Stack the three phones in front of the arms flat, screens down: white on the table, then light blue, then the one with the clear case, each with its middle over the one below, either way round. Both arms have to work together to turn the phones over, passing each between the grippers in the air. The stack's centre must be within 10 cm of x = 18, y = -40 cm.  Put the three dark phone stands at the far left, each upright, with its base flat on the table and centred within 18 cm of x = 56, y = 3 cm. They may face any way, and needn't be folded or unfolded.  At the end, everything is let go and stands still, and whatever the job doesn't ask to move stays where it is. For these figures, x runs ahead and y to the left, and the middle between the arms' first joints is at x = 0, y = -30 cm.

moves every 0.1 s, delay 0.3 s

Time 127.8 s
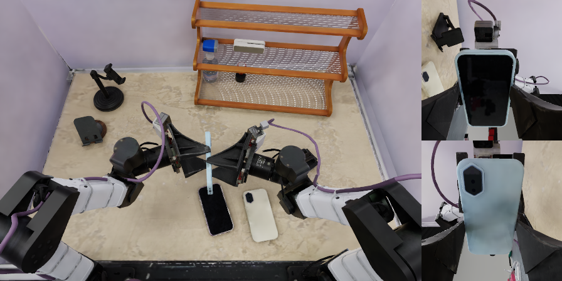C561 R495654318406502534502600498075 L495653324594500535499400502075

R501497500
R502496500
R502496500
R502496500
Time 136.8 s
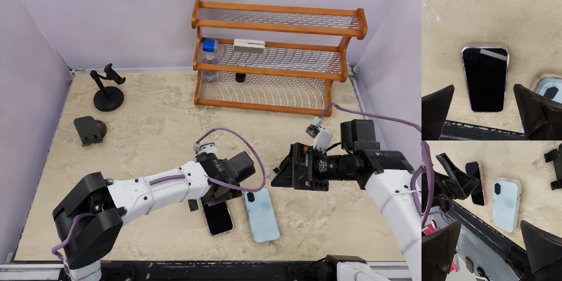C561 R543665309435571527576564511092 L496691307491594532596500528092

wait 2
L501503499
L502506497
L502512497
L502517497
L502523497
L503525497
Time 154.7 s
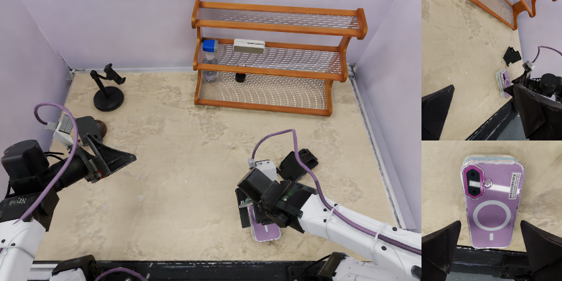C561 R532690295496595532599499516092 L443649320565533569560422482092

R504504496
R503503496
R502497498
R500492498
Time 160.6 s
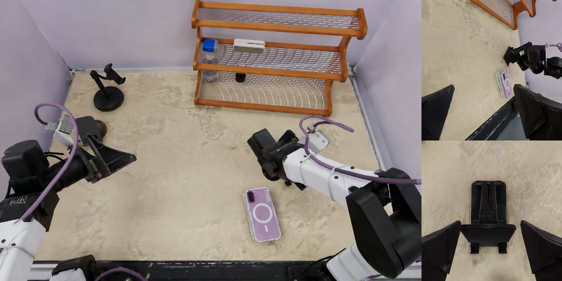C561 R564686332568558546557499418092 L444649320565534568560422482092

hold
R499500499499500501460
R499500499499500501460
R499500499499500501462
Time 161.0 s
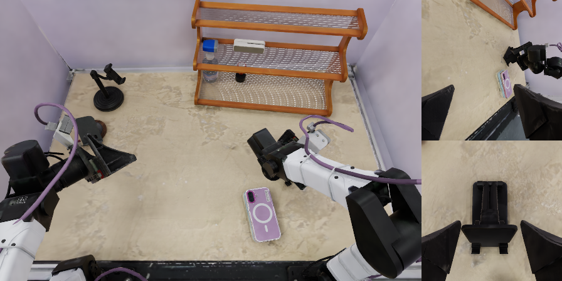C561 R564686332568558546557499418092 L444649320565534568560422482092

R499500499499500501476
R499500499499500501476
R499500499500500501476
hold
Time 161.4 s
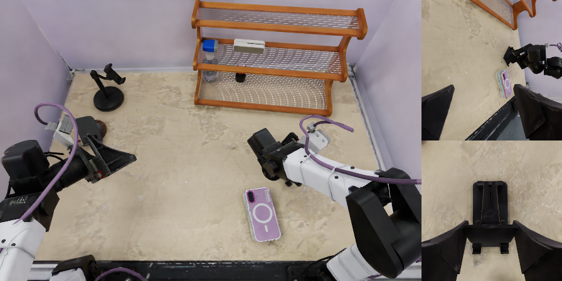C561 R564686332568558546557499418067 L444649320565534568560422482092

hold
R499494500
R499489500
R493477502500497501490
R488465505500494500490
R467457516502484499490
R449453525504476499490
R431461531504468498490
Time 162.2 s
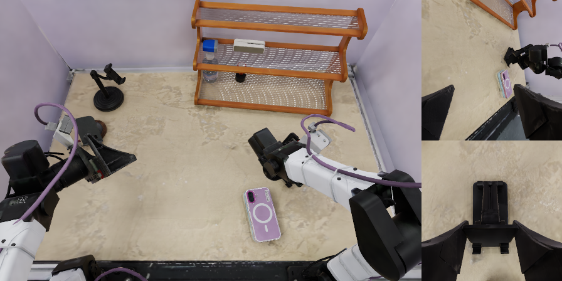C561 R564685331566560545557498418067 L444649320565534568560422482092

R423469533504465498490
R418475538504464499490
R413480542505462499490
R410485544505462499490
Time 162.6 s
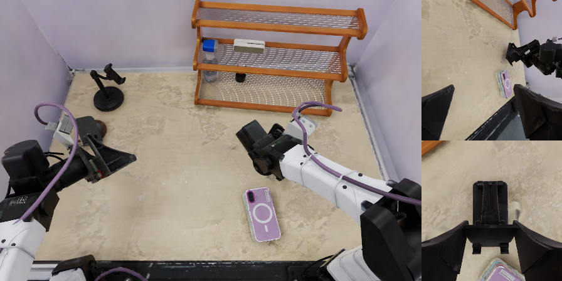C561 R550675336554561558574498433067 L444649320565534568560422482092

R409486543506462500490
R406484544507461502490
R401482545507460503490
R398482545508459504490
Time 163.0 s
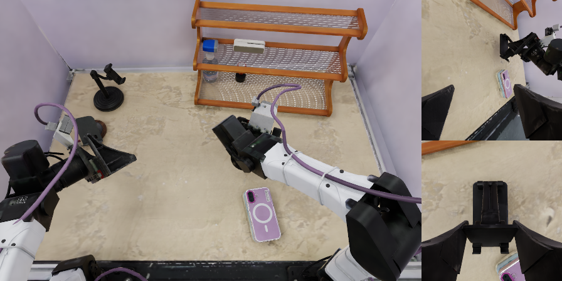C561 R527673344531563572593496464067 L444649320565534568560422482092

R394482544508458505490
R396484541508458506490
R399485538508459506490
R398487537508459507490
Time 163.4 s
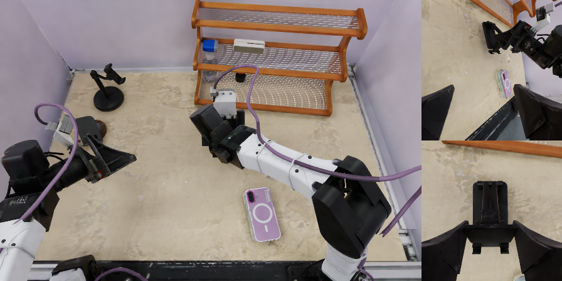C561 R503674355503565576600495500067 L444649320565534568560422482092

R396488535508458507490
R404495530508460507490
R416504521506463505490
R439513510505471504490
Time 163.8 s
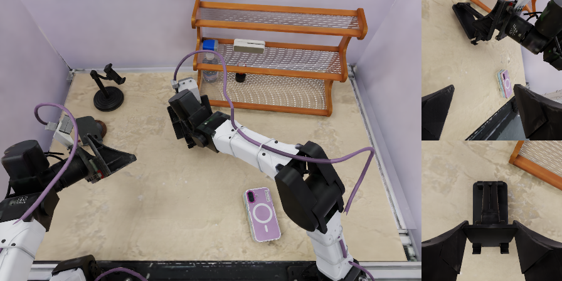C561 R477676366473565571593498537067 L444649320565534568560422482092

R456518505505479503490
R472514501505486504490
R477505503506491505490
R480502503506494506490
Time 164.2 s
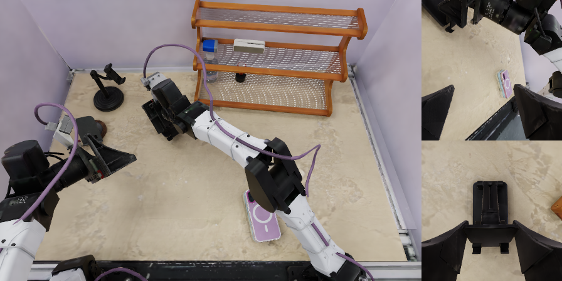C561 R456683373451564559577501563067 L444649320565534568560422482092

R482503504506496506490
R483502504505497506490
R484502503504497505490
R485501502504497505490
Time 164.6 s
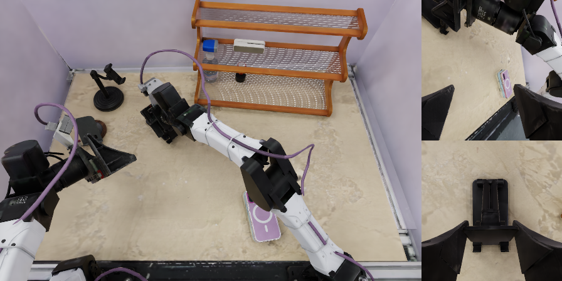C561 R454686373448564556573499568067 L444649320565534568560422482092

R485501503504497505490
R485501503504497505490
R485501502504497505490
R487500502504498504490
R489500501503498503490
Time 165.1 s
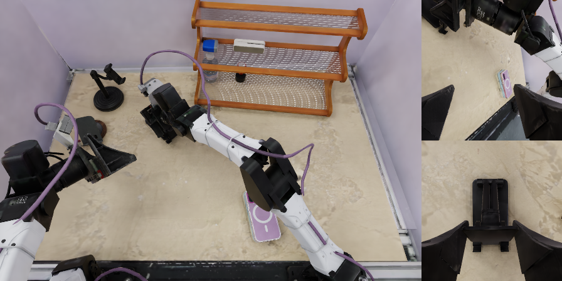C561 R454686374447563556573500569067 L444649320565534568560422482092

R491501500502499502490
R494501499
R497501499
hold
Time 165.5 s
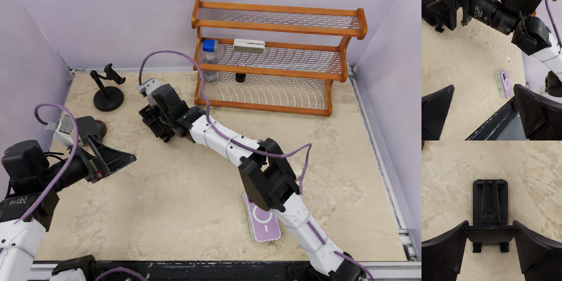C561 R451686374444560557572500570067 L444649320565534568560422482092

R501501499
R501501499
hold
R501501499
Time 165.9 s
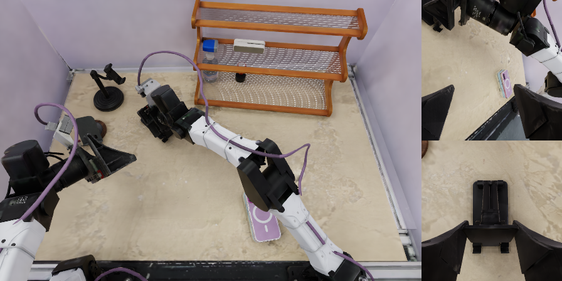C561 R450686375443559558571500570067 L444649320565534568560422482092

R501501499
hold
hold
R501501499
hold
R501501499
R501501499
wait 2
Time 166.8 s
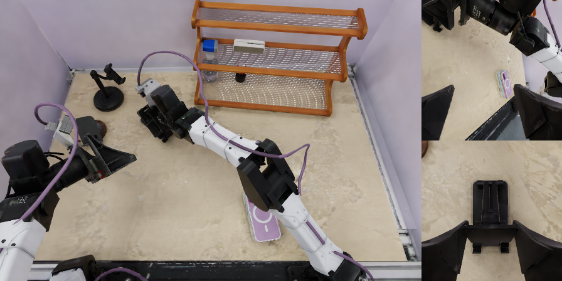C561 R450686375443559558571500570067 L444649320565534568560422482092

R501501499500500500526
R501501499500500500526
R501501500500500500523
R502500502
R503499504
R503499504
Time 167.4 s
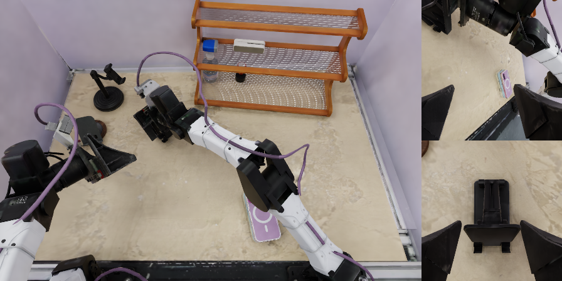C561 R450687374443560557571500571091 L444649320565534568560422482092

R503499504
R503499504
R502497504
R503492500
R505487497
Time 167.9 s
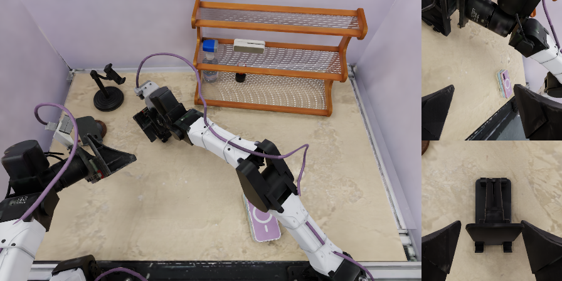C561 R450688373444560556571500571092 L444649320565534568560422482092

R514475488
R519453483503500503500
R523422479506500506500
R521399481509501509500
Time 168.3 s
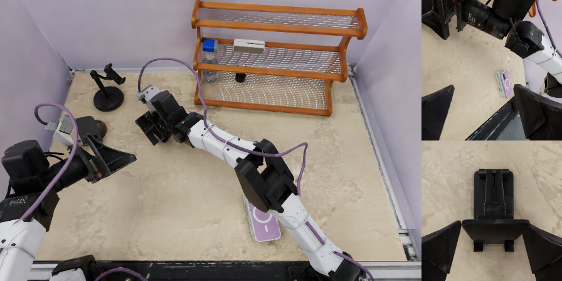C561 R452694371445564554570500571092 L444649320565534568560422482092

R522393481509501510500
R525401478508501508500
R522428481504500505500
R519454483
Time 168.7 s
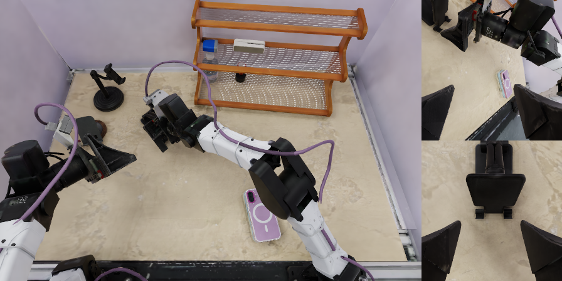C561 R460683362447565553570500571092 L444649320565534568560422482092

R512477490
R509492492
R508493494
R506489496
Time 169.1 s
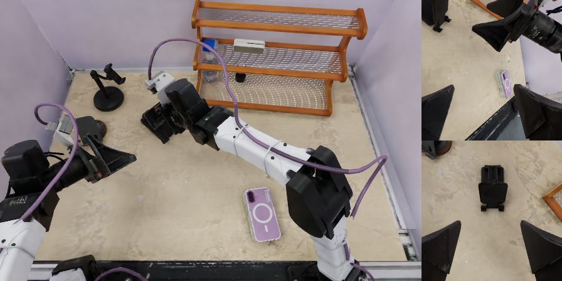C561 R465662358442558558570500571092 L444649320565534568560422482092

R505488497
R504487497
R503487498
R501488499
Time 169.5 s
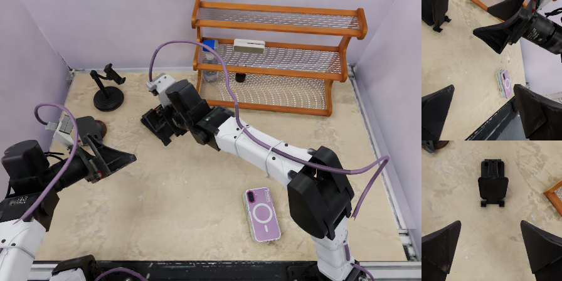C561 R466663357444560556570500571092 L444649320565534568560422482092

R500494500
hold
R499503501
R499503501
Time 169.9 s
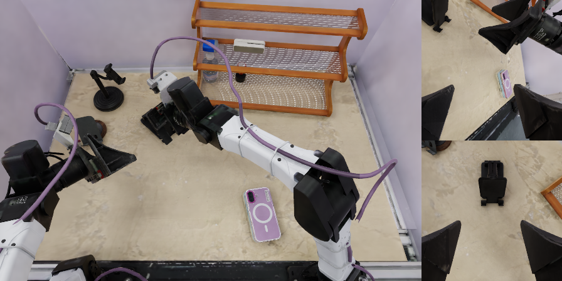C561 R467659356443559557570500571092 L444649320565534568560422482092

R499503501
R499503501
R499503501
R499503501
R499503501
R499503501
R499502501
R499502501
R499502501
R499502501
R499502501
R499502501
R499502501
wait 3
R500498500
R500497501
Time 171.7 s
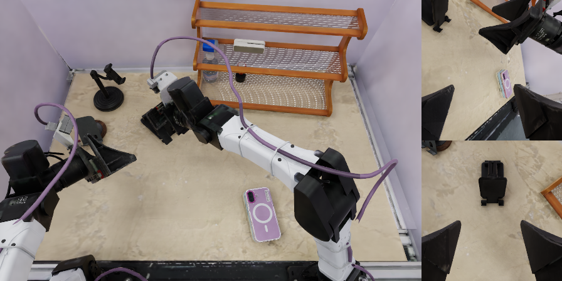C561 R467660356443560556570500571092 L444649320565534568560422482092

R500498500
R500498500
R500498500
R500498500
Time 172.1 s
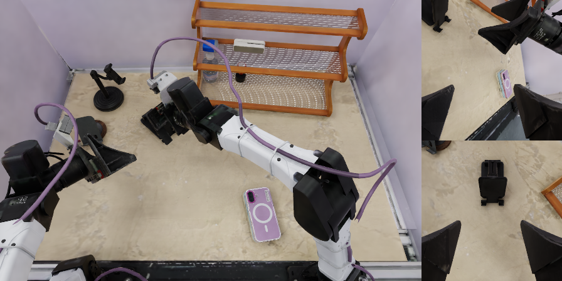C561 R467660356443560556570500571092 L444649320565534568560422482092

R500498500
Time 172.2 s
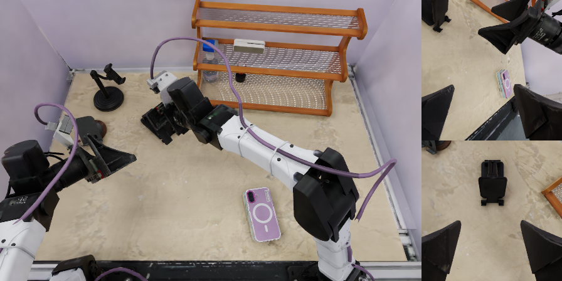C561 R467660356443560556570500571092 L444649320565534568560422482092

done
